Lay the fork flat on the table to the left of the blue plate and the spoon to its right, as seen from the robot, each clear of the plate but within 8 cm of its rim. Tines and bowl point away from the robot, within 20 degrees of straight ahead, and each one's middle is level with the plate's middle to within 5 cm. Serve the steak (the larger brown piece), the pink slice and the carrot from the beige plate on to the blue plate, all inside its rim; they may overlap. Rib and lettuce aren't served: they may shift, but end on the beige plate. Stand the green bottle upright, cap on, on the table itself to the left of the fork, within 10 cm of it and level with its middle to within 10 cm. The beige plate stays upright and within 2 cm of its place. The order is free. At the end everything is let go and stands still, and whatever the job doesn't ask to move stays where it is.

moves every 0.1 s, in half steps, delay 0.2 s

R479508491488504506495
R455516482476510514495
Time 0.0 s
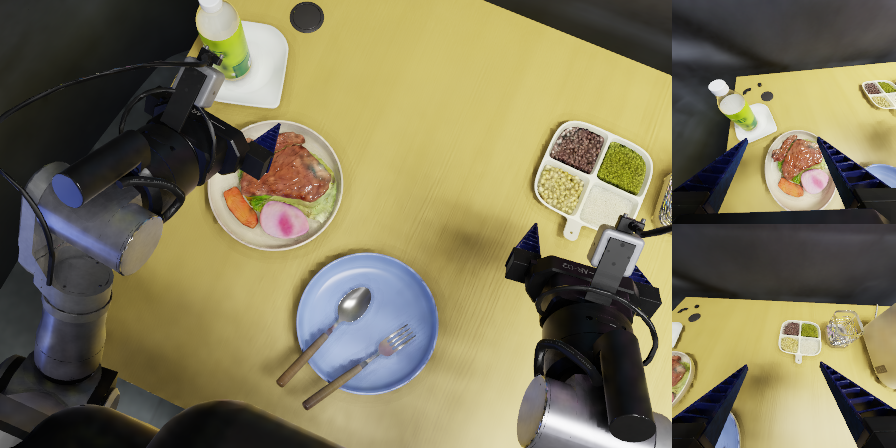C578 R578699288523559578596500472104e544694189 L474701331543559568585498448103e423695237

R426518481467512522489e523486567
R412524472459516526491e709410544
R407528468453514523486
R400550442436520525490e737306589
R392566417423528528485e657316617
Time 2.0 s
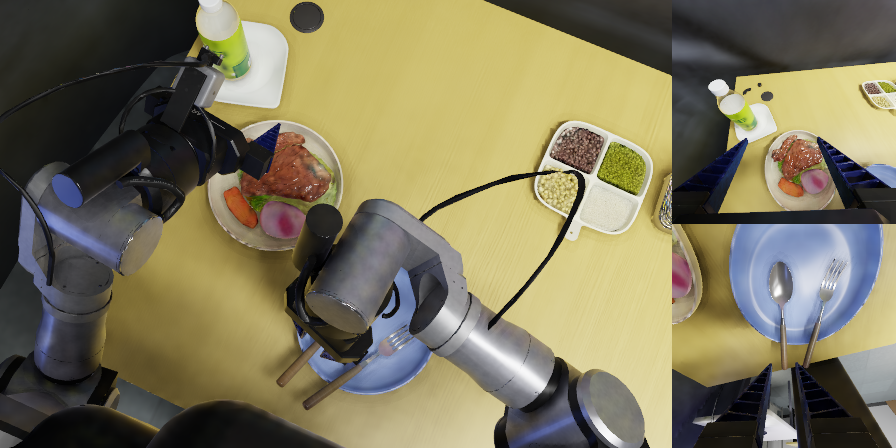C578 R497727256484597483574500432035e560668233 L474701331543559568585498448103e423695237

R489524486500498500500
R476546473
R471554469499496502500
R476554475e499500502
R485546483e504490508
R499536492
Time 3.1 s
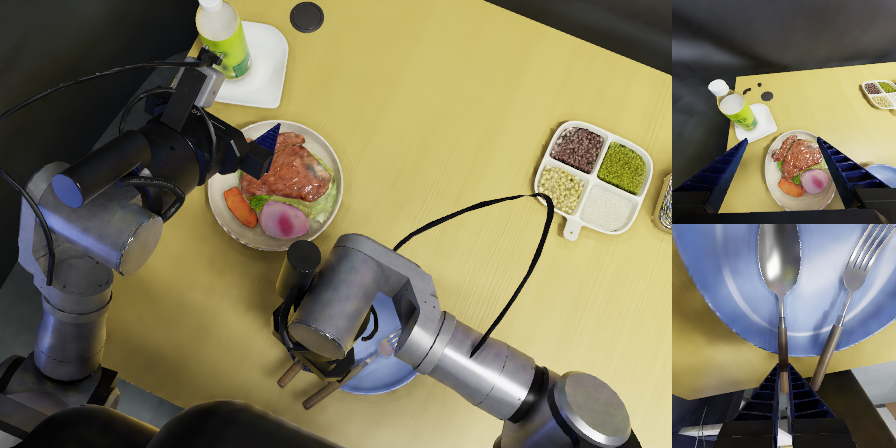C578 R492742250484597482575500434013e559671231 L474701331543559568585498448103e423695237

R498500499500500500487
R502472507
R504444514
R507436523
R506442521e517456527
R504468514e513468519
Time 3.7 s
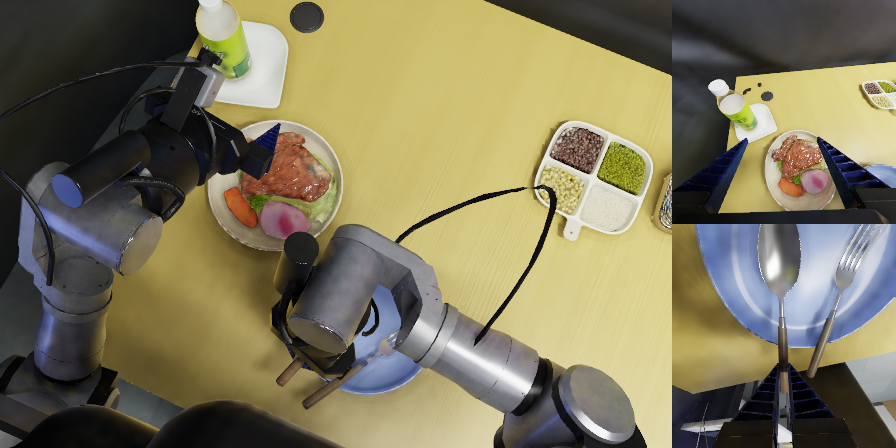C578 R492735251485597481575499434013e559668233 L474701331543559568585498448103e423695237

R505492507
hold
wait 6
R533504494505494497490
R565508483511488493490
R594514473515484491490
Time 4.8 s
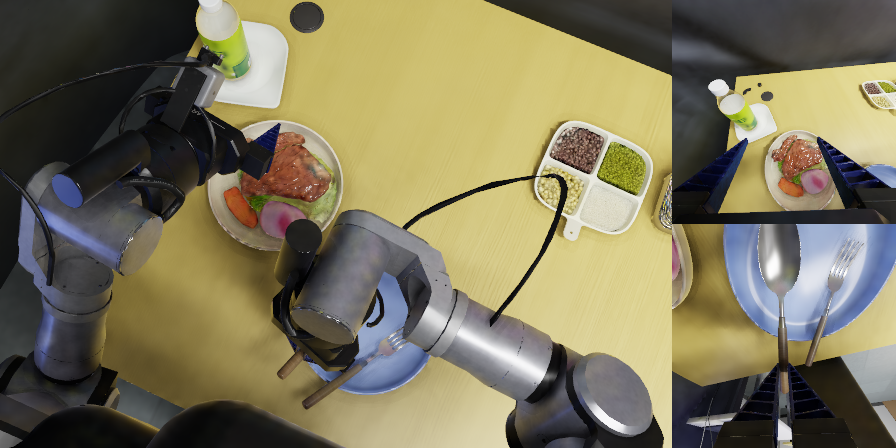C578 R494730253485597483576500435013e562663235 L474701331543559568585498448103e423695237

R609514467518480491490
R619516465517478488490e589466435
R616516463517478488490e582462428
R616516463517478488490
R614518461517478488490
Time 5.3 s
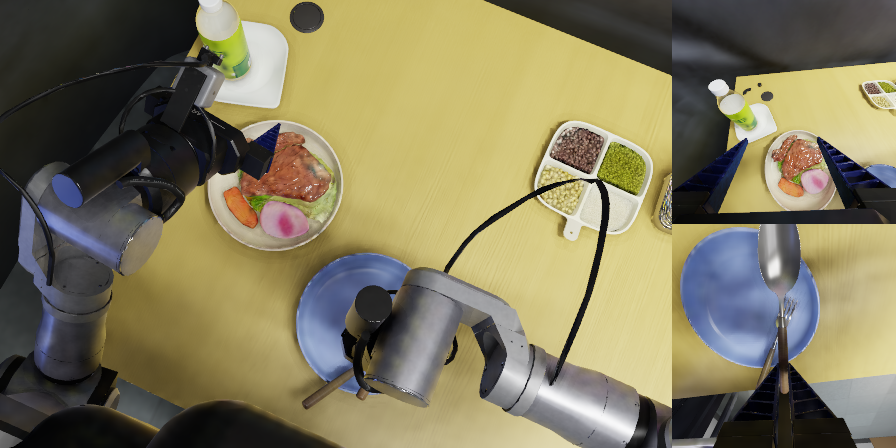C578 R521733246496600496585501448013e581658222 L474701331543559568585498448103e423695237

R584538470513486493490
R552556478507492495490
R521558486
R508554494e490532481
R498542499e487532487
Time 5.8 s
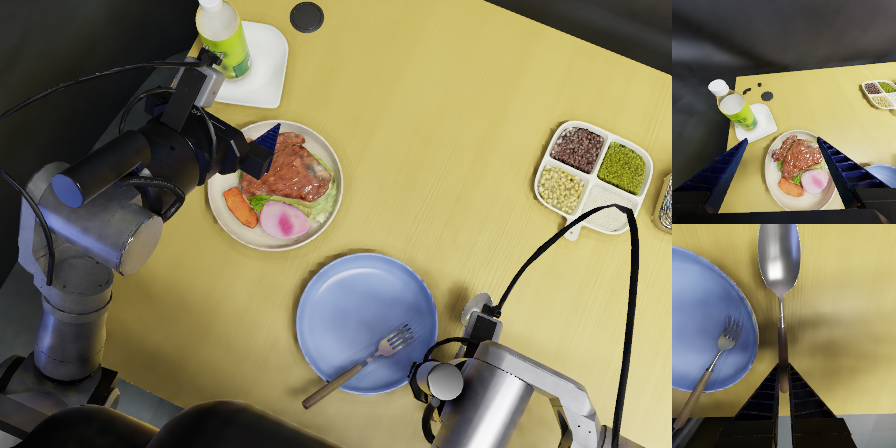C578 R543741240504600509592500460013e593652204 L474701331543559568585498448103e423695237

R497532500
R496516505500500503514
R497506500499500502513
R500500500500500500510
hold
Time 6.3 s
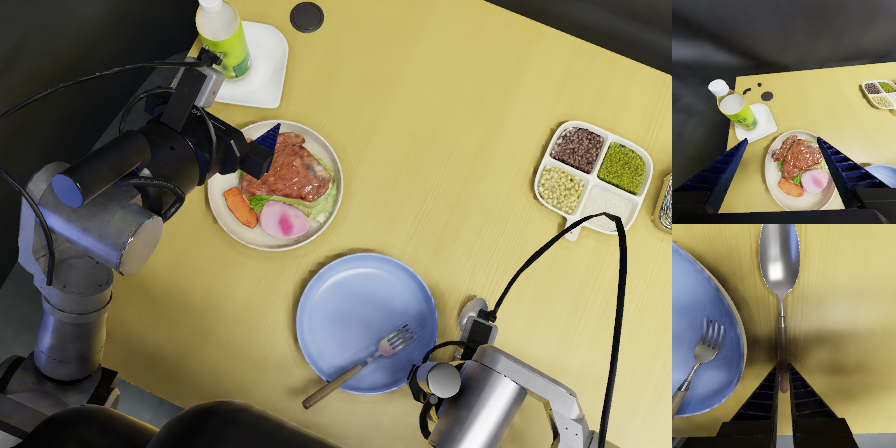C578 R544751240504600508592500461015e591658202 L474701331543559568585498448103e423695237

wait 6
R502470507 L514510467491504508493
R506440512 L526520433480508518493
R520406532506496499511 L542520408475512524486e499492543
R533390542507492498511 L546524396473514527490e503490557
R552390560514486496525 L547526391472516529485
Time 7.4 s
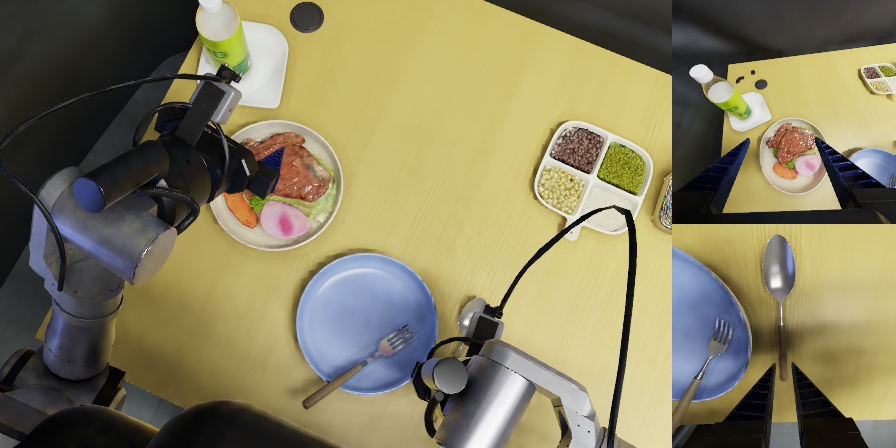C578 R545742241503600508592500461027e593653202 L477705322539570560584500445095e423694242

R562396566517482495521e523432478 L550526391470516530490
R568400566517484495531e518436471 L535540381467516540485e459322740
R567402567518484497521 L522550371464514548489e538334694
R569404567518484494529 L513550374466514552485e595370634
R566406564517486495520 L523538392472514544490e621422567
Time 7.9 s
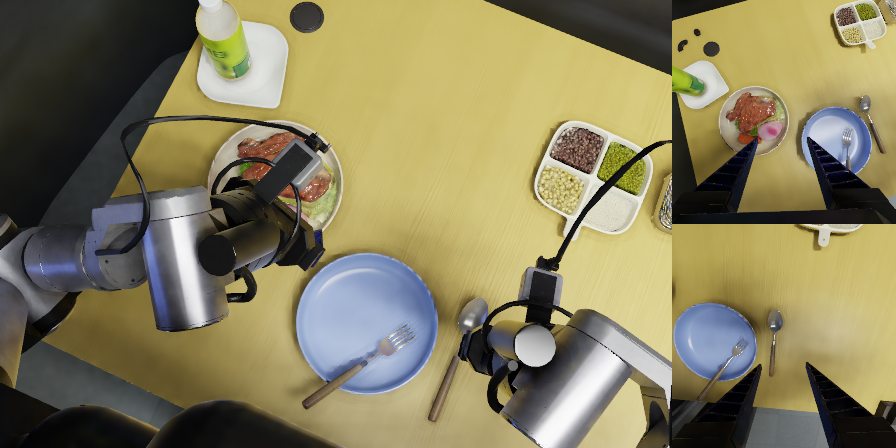C578 R557718253504598518596501473064e599637199 L491709297533587537576499435074e415679271

R552426550513490497520 L539530398474514533485
R541446538511494496511 L543530396470514530489
R519472518504496498505 L542530395470512530485e613492478
R505490507 L542530398472512529490
L535526415477510525489
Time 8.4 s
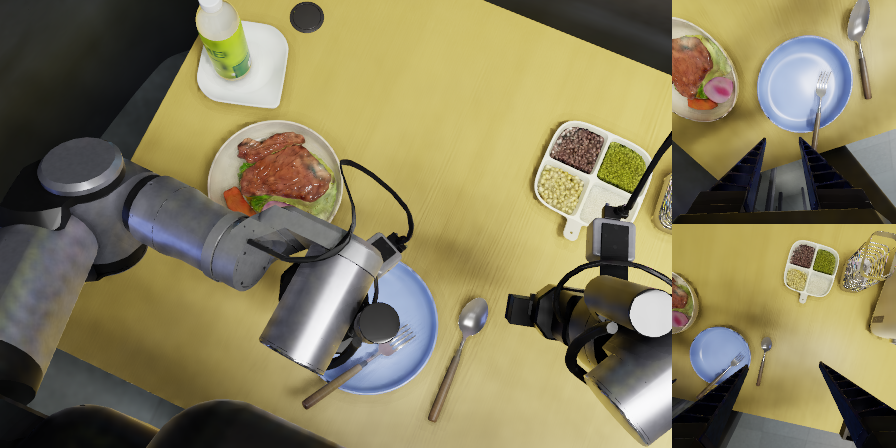C578 R572697267505595531599500485102e601624194 L500721262498600502565503424048e445663286

L530522429480508522493
L513512464490504512500e541482487
L503504493e512480507
L499500507
hold
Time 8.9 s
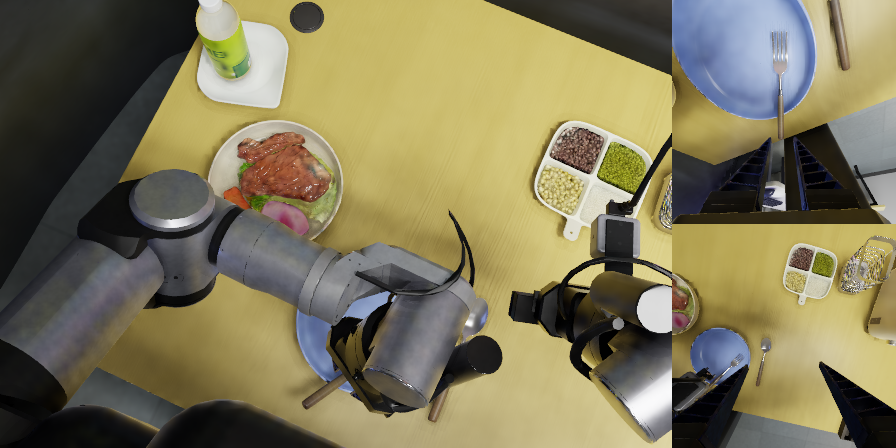C578 R572696267505595531599500486102e601623194 L507726244481597485559500419035e464662279

hold
L485524490
L472548480
L475538483
L480540484499502502500e494490511
L478556482e494490511
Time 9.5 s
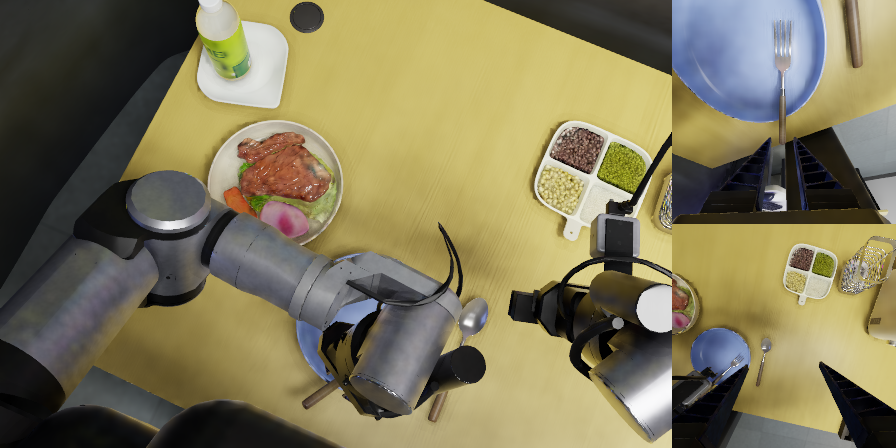C578 R572696268505595531599500486102e601623194 L504730243481597486559500419035e462663279

L481538495
L490526497
L494530498e500494503
L494522498500502500465e502492504
L498506506503500500465
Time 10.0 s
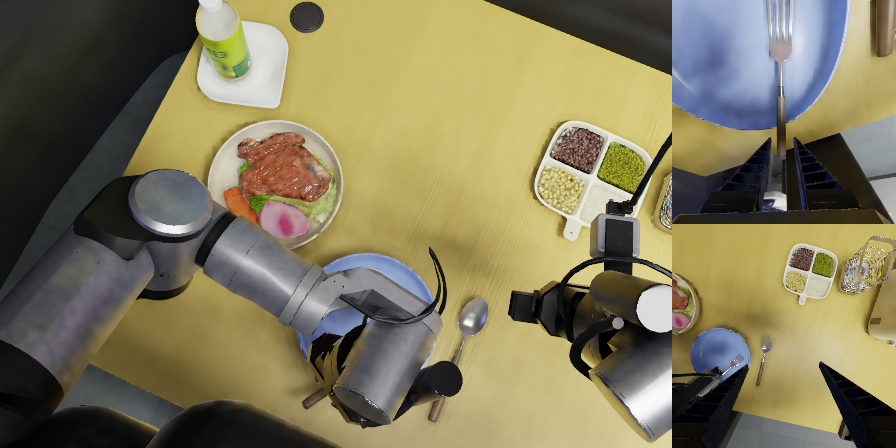C578 R572696268505595531599500486102e601623194 L500741239480597486558500419035e460663280

L500500503500500500480
L500500500500500500487
L500500500500500500487
L502500501500500500487
L504472508
L506444515
L510438519
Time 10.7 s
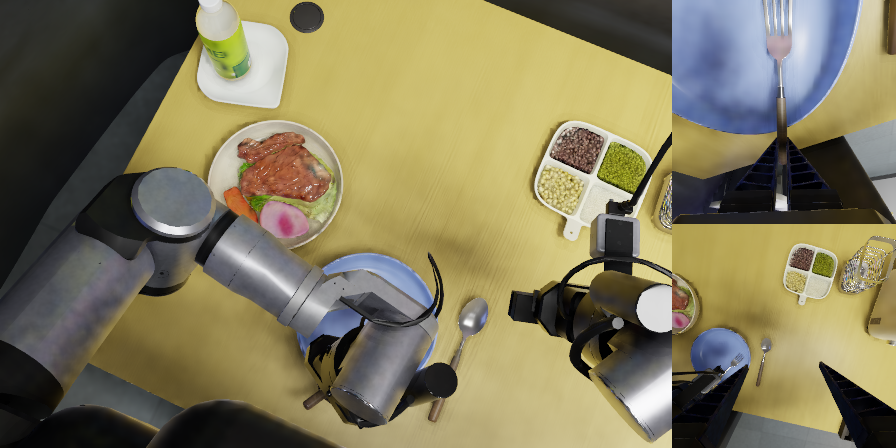C578 R572696268505595531599500486102e601623194 L500742240480597486558500419013e461661281

L510444516e509448523
L505468509e507460516
L502492507
hold
hold
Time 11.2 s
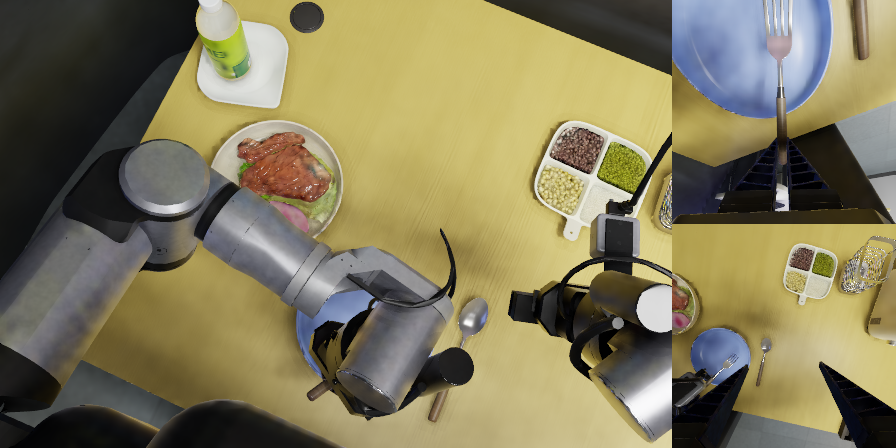C578 R572696268505595531599500486102e601623194 L501730243480597486558500419013e461653285

hold
L472504509505492494490
L444508519509484489490
L410512525514478486490
L394514529518474481490
L385518528516476480490
L387522524515474481490
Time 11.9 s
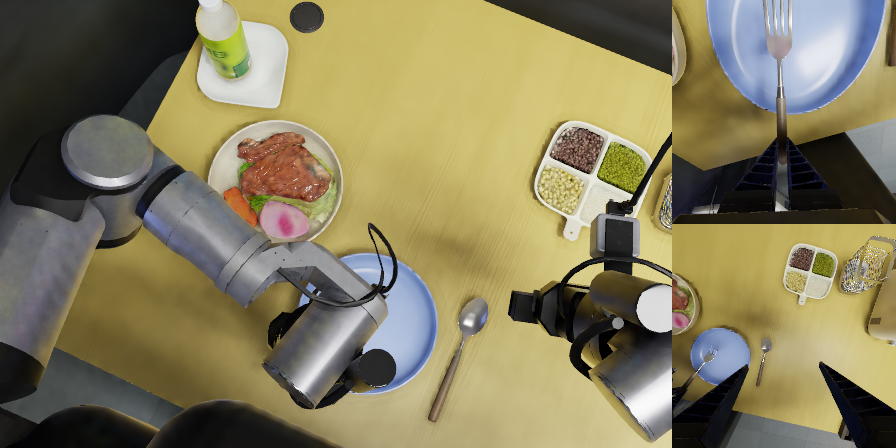C578 R572696268505595531599500486102e601623194 L491732248489599492568502427013e448653291

L423540512509482489490
L459556503503492497490
L485560503
L493558502
L503544505e494528485
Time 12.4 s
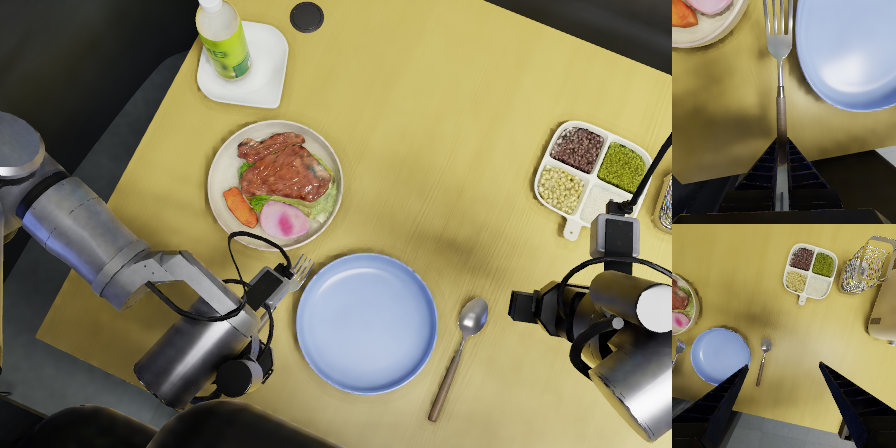C578 R572696268505595531599500486102e601623194 L470742255503600504581500441013e419655291

L507534513e496522489
L512520517
L512512517
L510504510501500498514
L506500505501500498513
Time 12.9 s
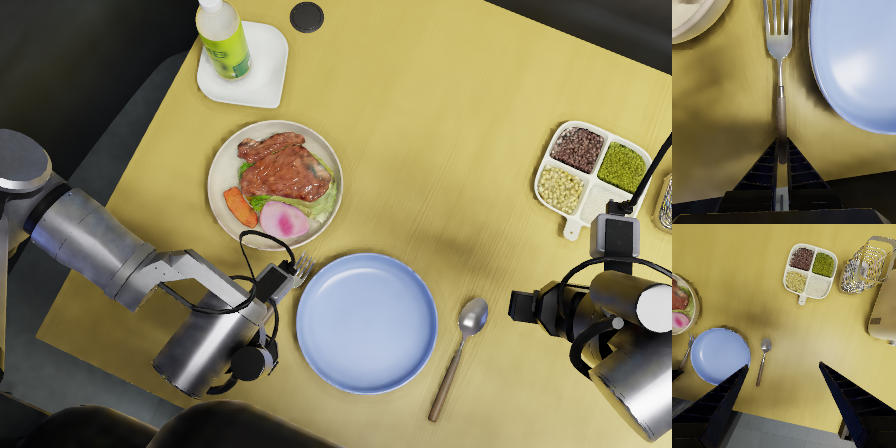C578 R572696268505595531599500486102e601623194 L471751257503600504581500441013e418660289

L503500500500500500510
hold
hold
hold
hold
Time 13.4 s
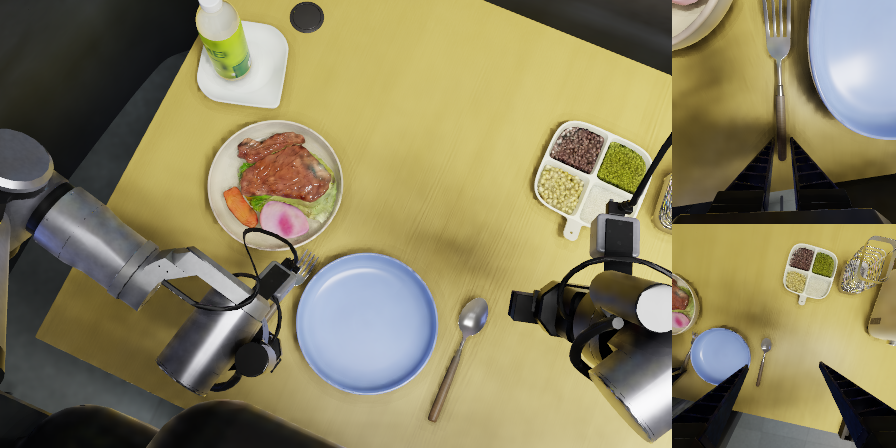C578 R572696268505595531599500486102e601623194 L472751258503600504581500441025e419659289

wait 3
L502468507
L506438512
L517422545502520494508
L523420570502538491508
L526444591504546488514
L527472594504554488511e468456505
L521486597505554491515e472470500
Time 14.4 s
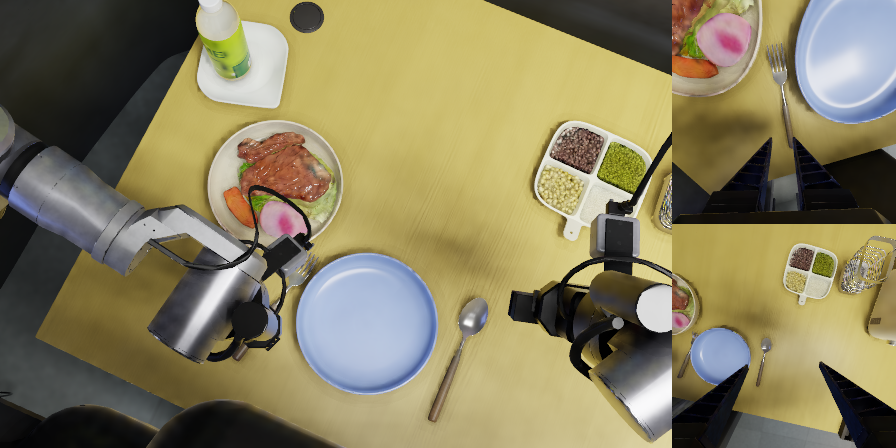C578 R572696268505595531599500486102e601623194 L474737266505600503572498430032e417648294

L524486597503552490511
L525486600504552488516
L523488601504552488511
L520492599503552490515
L522494603506550489511
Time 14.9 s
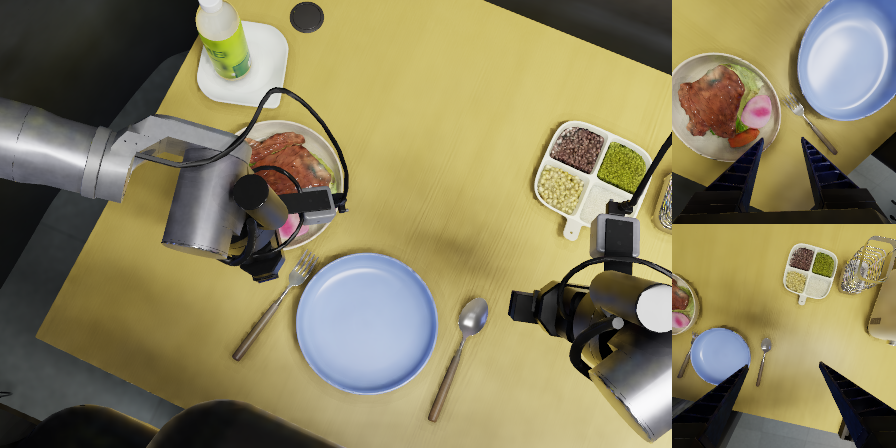C578 R572696268505595531599500486102e601623194 L481731292518598499519495402059e412638295

L522496600506550489515
L521496595503550490510e530524504
L517496578503538493510e532526502
L510500557501524496506
L504502529500512497500
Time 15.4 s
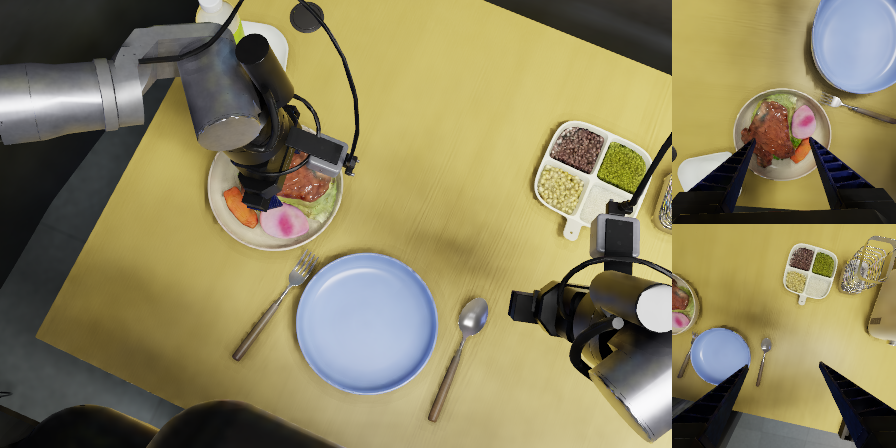C578 R572696268505595531599500486102e601623194 L487730316525597491468499405081e416638296

L501500511
hold
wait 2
L508528494
L514556489
L514570483
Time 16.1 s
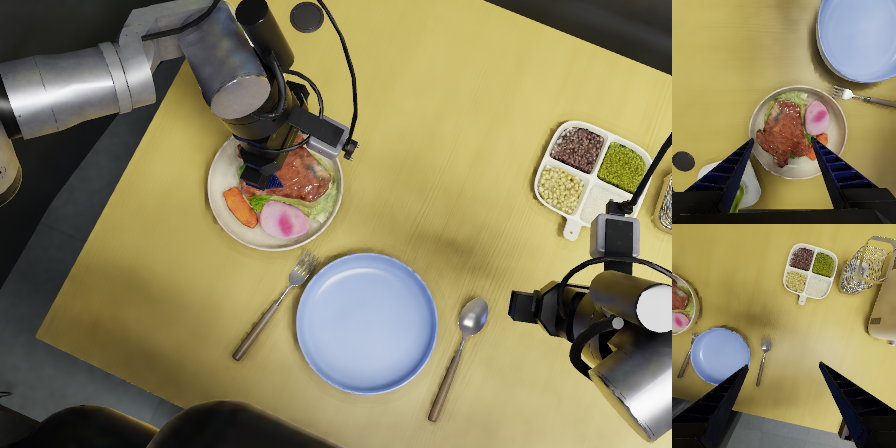C578 R572696268505595531599500486102e601623194 L489731322526596489461500408085e420641296

L513568490
L511554493
L505540497
L500520500502500501460
L498508499500500500460
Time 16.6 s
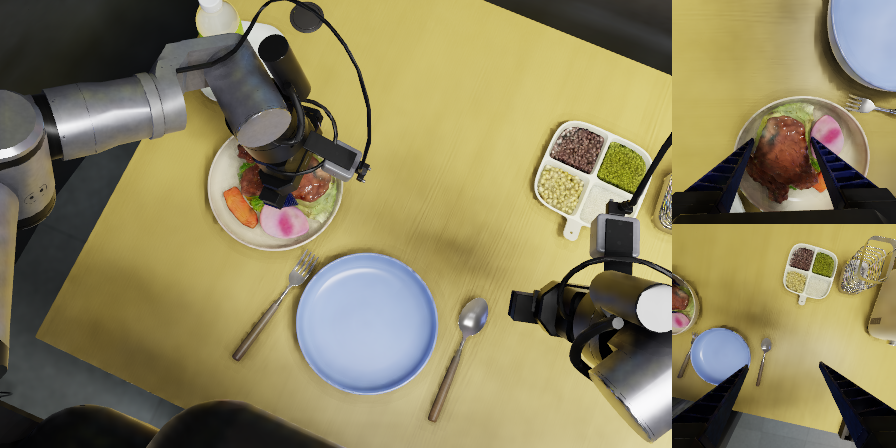C578 R572696268505595531599500486102e601623194 L493745319526596489461500408085e426649295

L500502500500500500460
L497502500500500500460
L497502500500500500460
L493470502
L489440504
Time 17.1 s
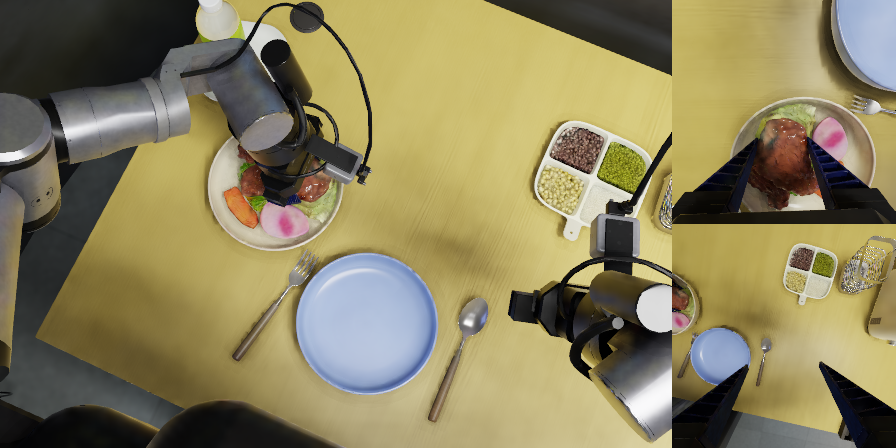C578 R572696268505595531599500486102e601623194 L493747319526596489461500408072e426650294

L497428507
L497436503e481478505
L499464502e489492501
L502488501
hold
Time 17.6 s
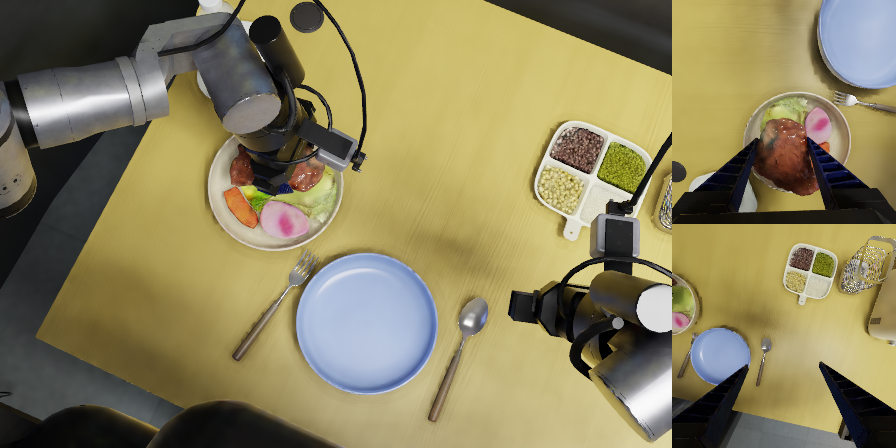C578 R572696268505595531599500486102e601623194 L491735319525596489461500408072e422644296

hold
L520502470
L539502439
L563502410
L573502397
L578504388
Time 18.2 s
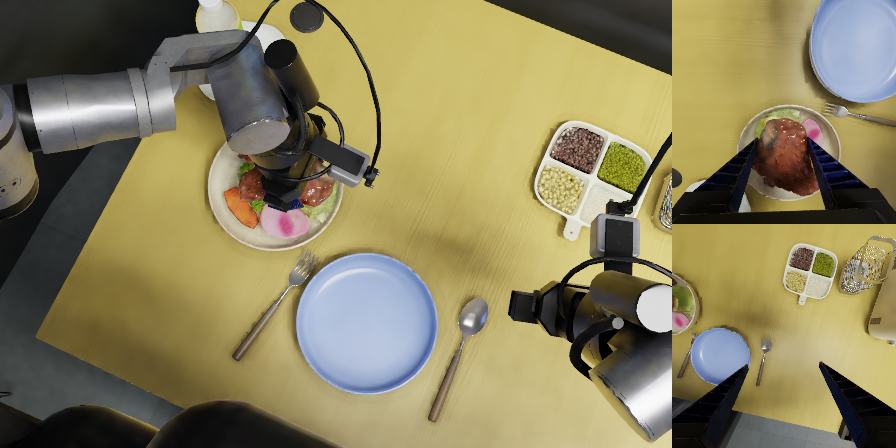C578 R572696268505595531599500486102e601623194 L496734311525596490463500407072e424645295

L577504390e557532490
L574504390e565538486
L576504387
L568512398
L562520408
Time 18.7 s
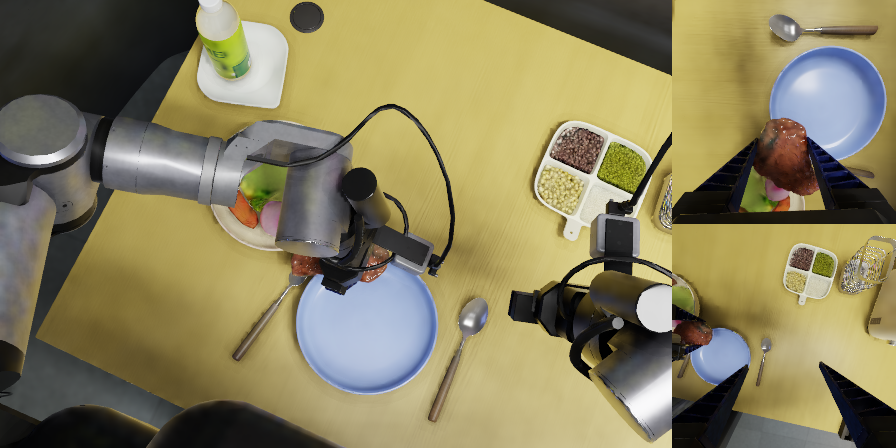C578 R572696268505595531599500486102e601623194 L516735283526596490462500407072e437651294

L533538450
L511550486
L497546503
L500532497e501526486
L500516500500500500514e500518490
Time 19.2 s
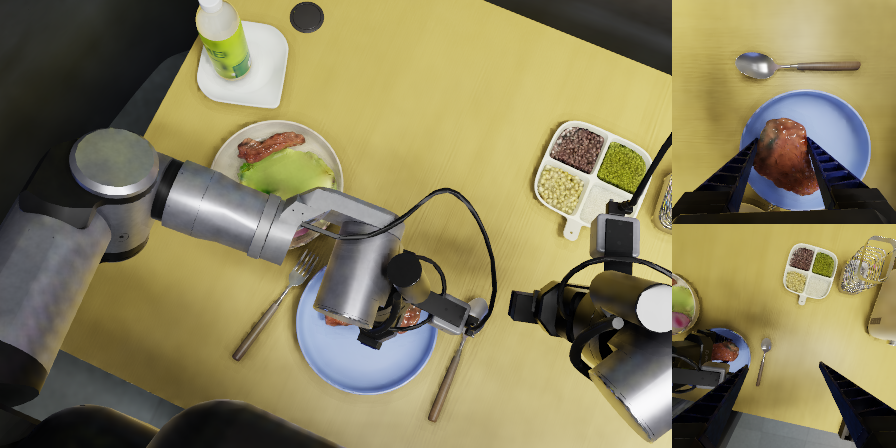C578 R572696268505595531599500486102e601623194 L526744269526596489461500408072e449658288

L500504500499500502512
L502498501500500500510
hold
hold
hold
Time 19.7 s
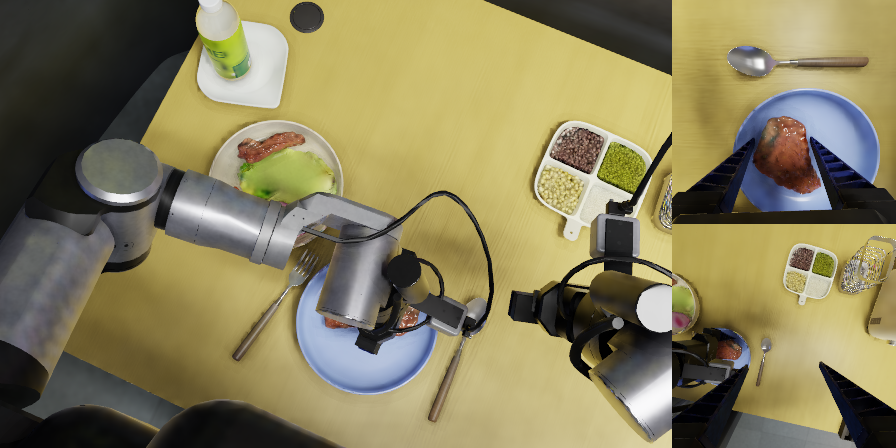C578 R572696268505595531599500486102e601623194 L526747268525596489461500408082e449660287

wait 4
L496470502
L492438504
L464428528
L435436548500498500500
L410466569502496501493
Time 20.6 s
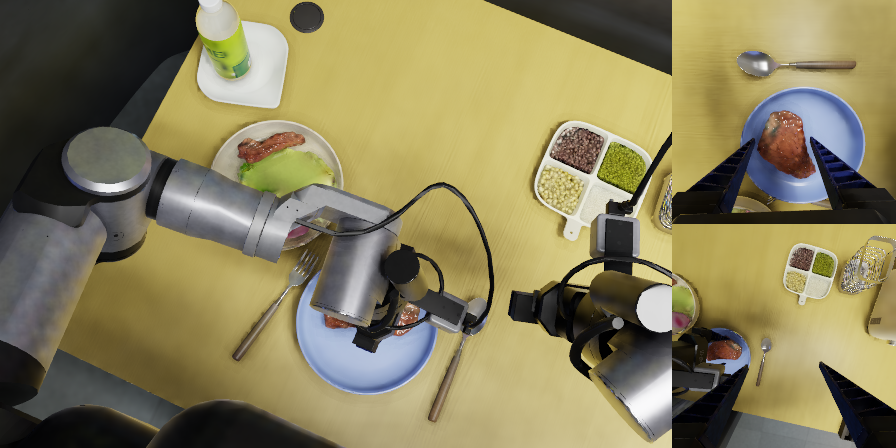C578 R572696268505595531599500486102e601623194 L524739270526596489461500408083e445657289

L402490573501496498493
L393504575500494500492e389494497
L395502575499494502495e396494488
L395502575497494500493
L397502579500494500495
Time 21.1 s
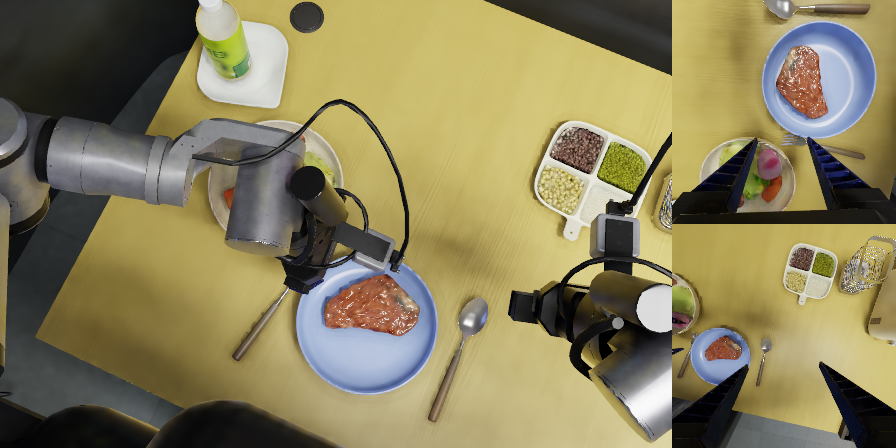C578 R572696268505595531599500486102e601623194 L499733289526596491465501406074e421650293

L413504566500492500495
L433502551500494500500
L466502526
L491502508
hold
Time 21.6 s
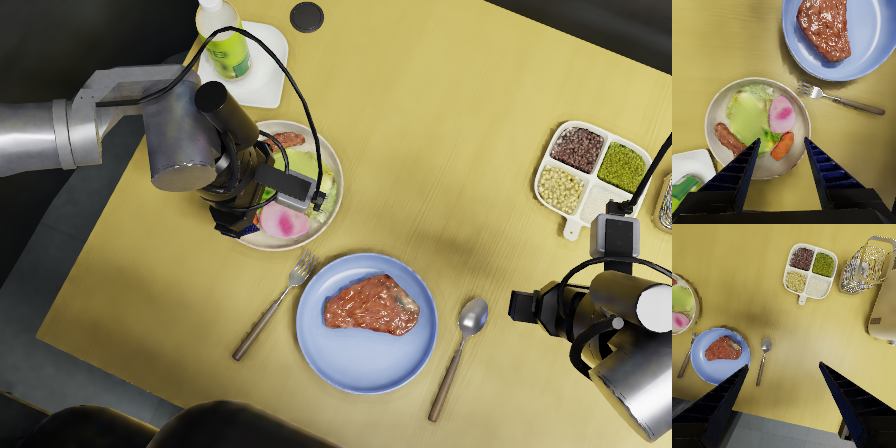C578 R572696268505595531599500486102e601623194 L478733305526596492469500405066e403645290

hold
L511528496
L519556492
L516566490
L515564494
L511550496
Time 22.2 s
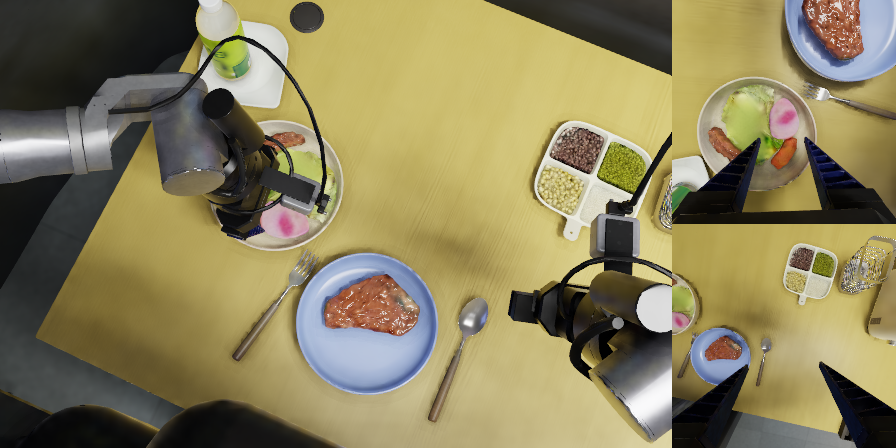C578 R572696268505595531599500486102e601623194 L480740305527596492469501405066e405648290

L505538497
L503520500500500500460
L498508499499500502460
L500502500500500500460
L500502500500500500460
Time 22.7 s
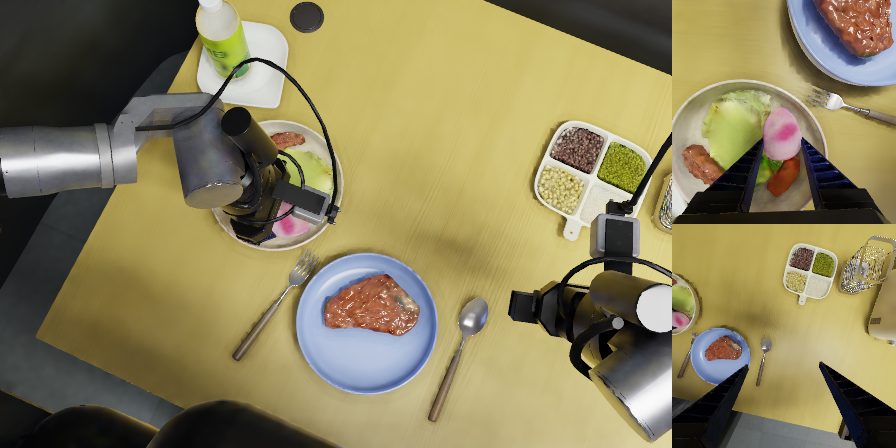C578 R572696268505595531599500486102e601623194 L483749304527596491469500405055e410654289

L498502499500500500460
L494472501
L489440501
L494428508
L496436505e482476500
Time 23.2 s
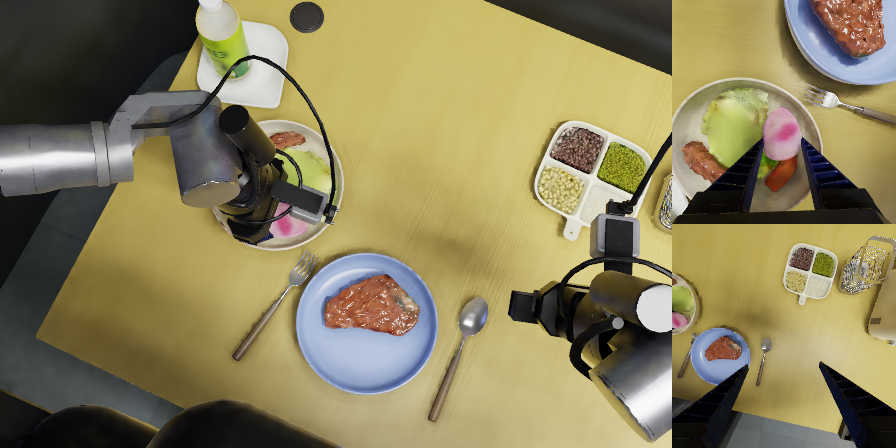C578 R572696268505595531599500486102e601623194 L481746304526596491469499405055e408653289

L497464503e490492500
L502488501
hold
hold
hold
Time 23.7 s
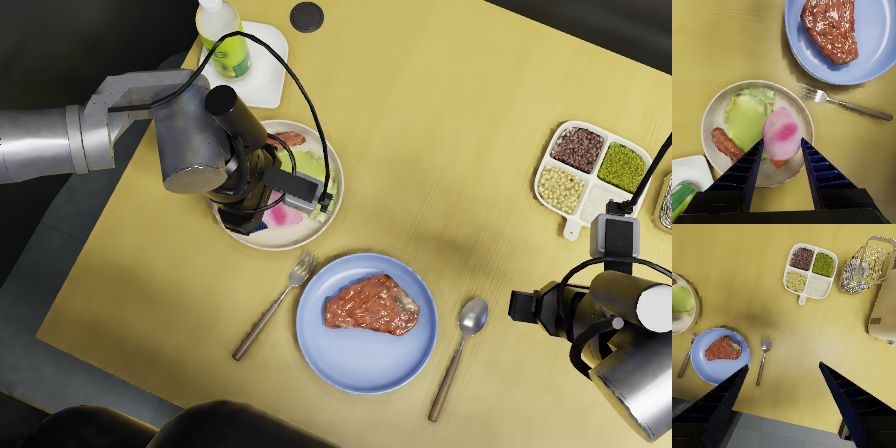C578 R572696268505595531599500486102e601623194 L481736305527596491469500405055e405648290

L517498473500488500490
L536498447500478500490
L555500413498472499490
L564500402500464500490
L568500391498466499490
L567500392498466499490
L566500394497464500490e581574473
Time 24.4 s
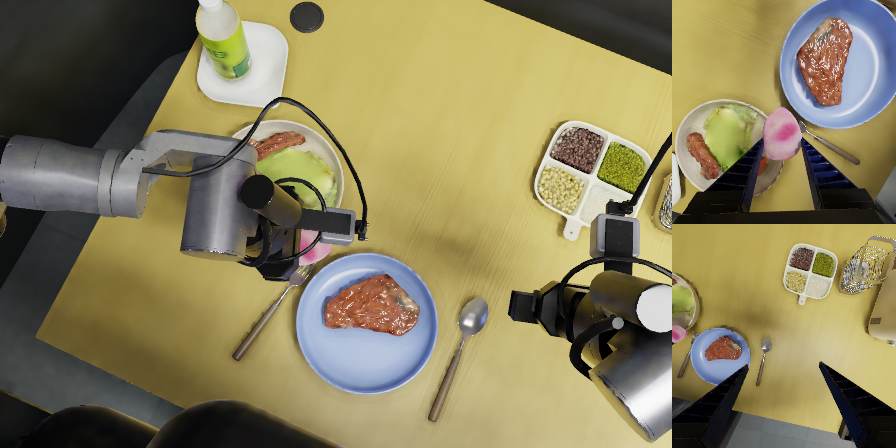C578 R572696268505595531599500486102e601623194 L492736288528596500498501400055e413655289

L567498395498462499490e593578462
L568500398498462499490
L565502395500464500490
L547524423500472500490
L531546446499482502490
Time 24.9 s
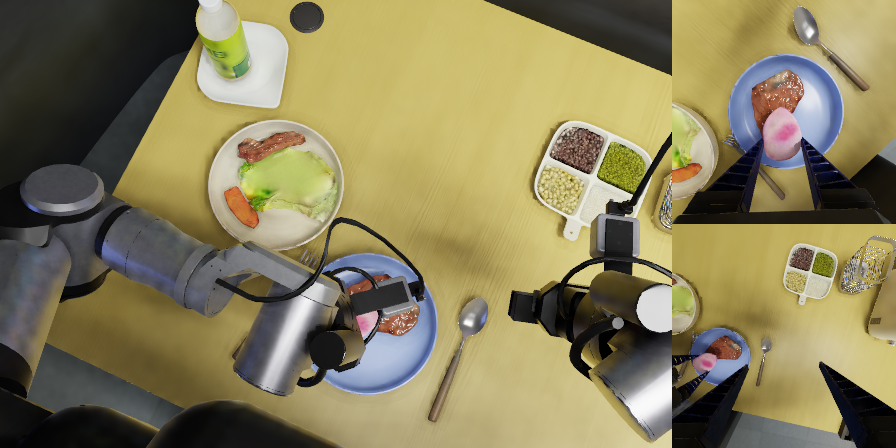C578 R572696268505595531599500486102e601623194 L510736261526596510535500406055e434672282

L510554478500490503490e521510484
L503548490e506500499
L498538506
L497530503
L499516502500500500514
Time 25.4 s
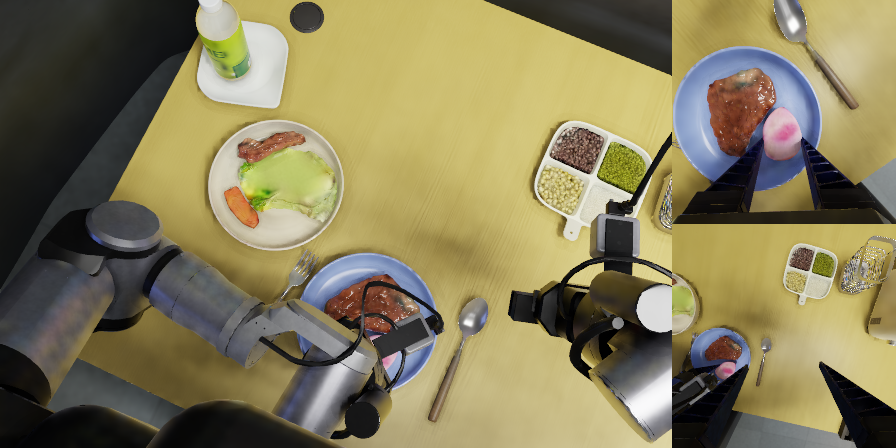C578 R572696268505595531599500486102e601623194 L516746252525596513545500411055e444677274

L500506500500500500512
L500502500500500500509
hold
hold
hold
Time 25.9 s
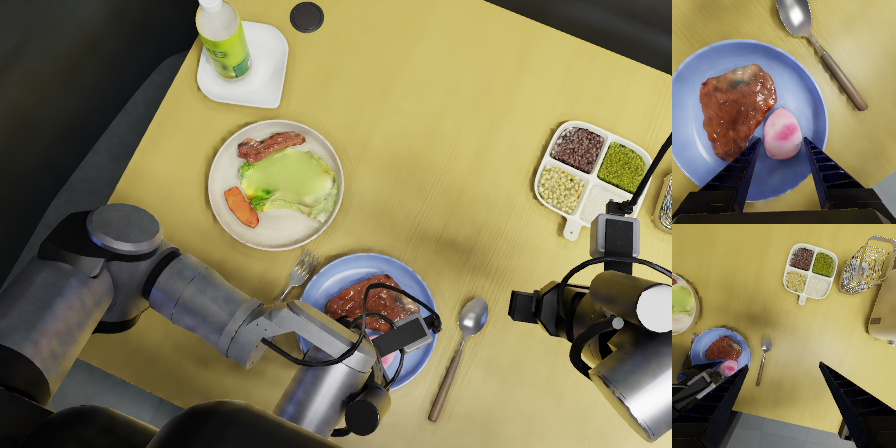C578 R572696268505595531599500486102e601623194 L516749252525596513545500411065e444678274

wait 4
L496472499
L493446497
L479426516
L460422537500498500500
L441448566501496498506e434452552
L430474583500496497506e406448550
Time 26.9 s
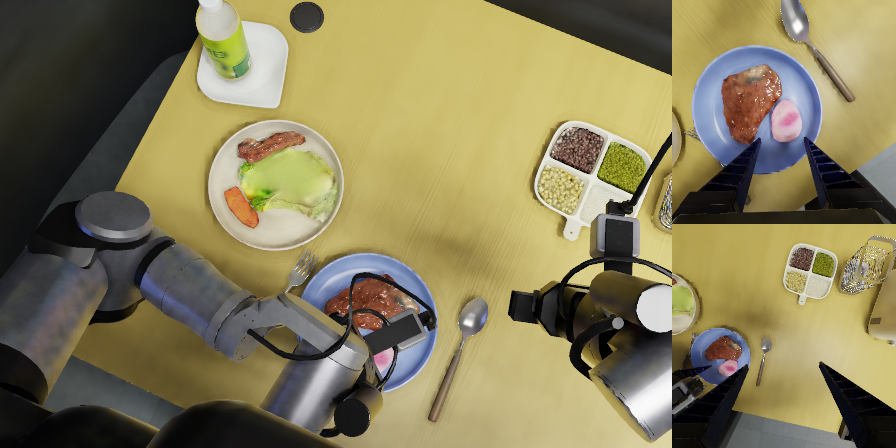C578 R572696268505595531599500486102e601623194 L511738254524596512545500411065e440675278

L420486592501496498506
L422488589501496498500
L421494588500494500506
L422496589500494500505
L421498591500494500506
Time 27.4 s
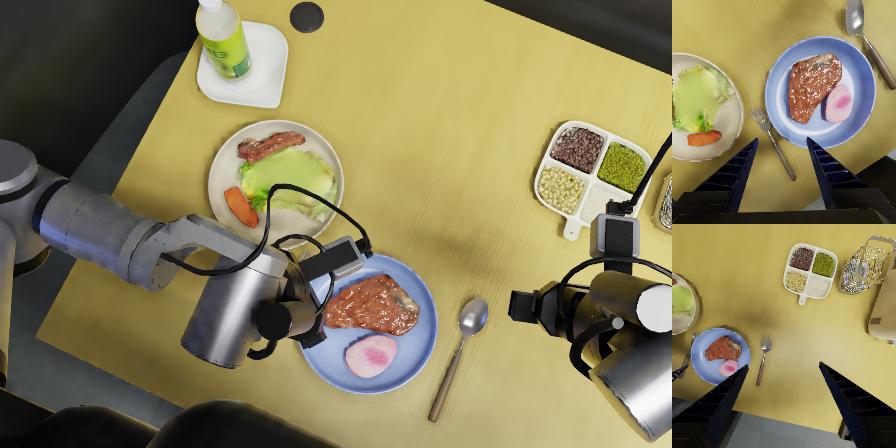C578 R572696268505595531599500486102e601623194 L492733276524596513548500412074e417662286

L420502592500494500500
L422504589502494501505e428460478
L425506586502494501500e442468476
L441504566500494500500
L456502551
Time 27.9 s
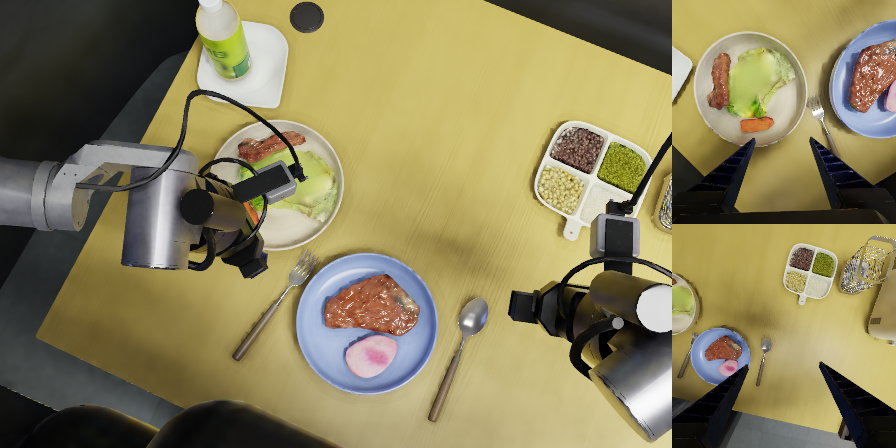C578 R572696268505595531599500486102e601623194 L473733296523596514550500414081e396650285

L480500525
L492500509
hold
hold
L506526505
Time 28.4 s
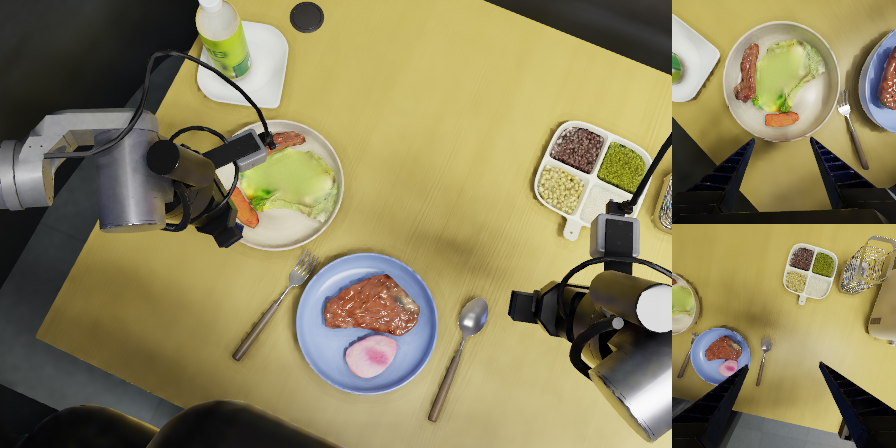C578 R572696268505595531599500486102e601623194 L464734307523596514553500415083e391646282

L512552510
L511562506
L511558509
L509546508
L506536505
L503518503500498500460
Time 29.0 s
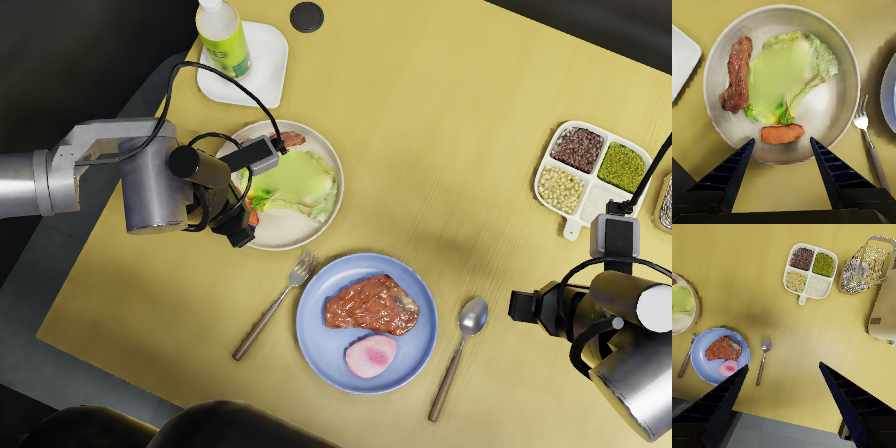C578 R572696268505595531599500486102e601623194 L467746309523596514553500415083e395653282

L501506498500498500460
L500500500500500500460
L501500498500500500460
L501500498498500499460
L498470496
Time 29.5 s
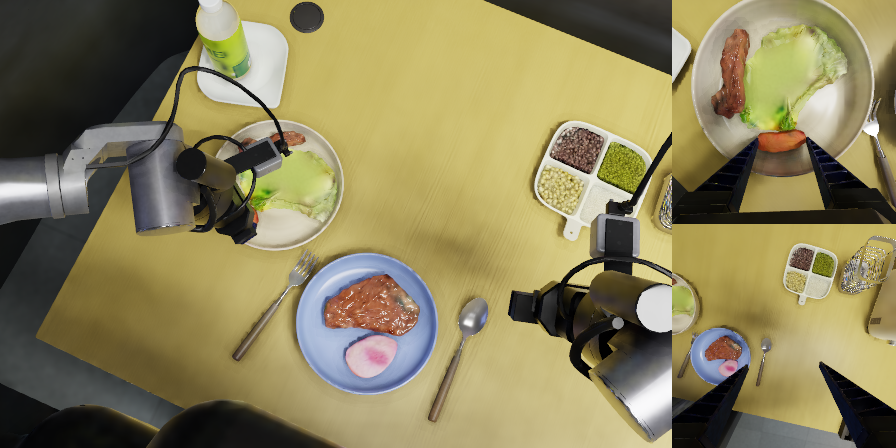C578 R572696268505595531599500486102e601623194 L468749309523596515553500415071e396655282

L493440497
L496428499
L497434497e481474498
L498464499e490490497
L501490498
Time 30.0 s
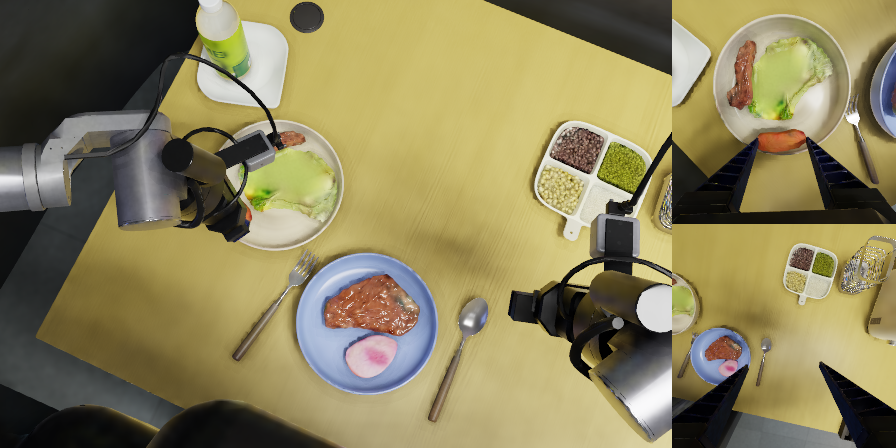C578 R572696268505595531599500486102e601623194 L466739308523596514553499415071e393650282

hold
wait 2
L523500472500498500490
L546500447500496500490
L574498418500496500490
L583498410500494500490
